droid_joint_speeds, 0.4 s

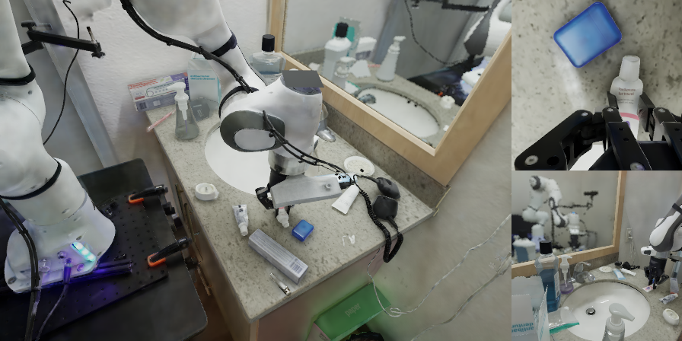R joints -8 14 -13 -141 7 154 -102, 448 -178 17, 0 0 -100, -96 29 0, 25. Camera 164 -511 570, 38 61 -69, 87 -50 3

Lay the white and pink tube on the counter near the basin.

[0.07, -0.35, -0.02, -0.11, -0.19, -0.23, 0.20, 1.00]
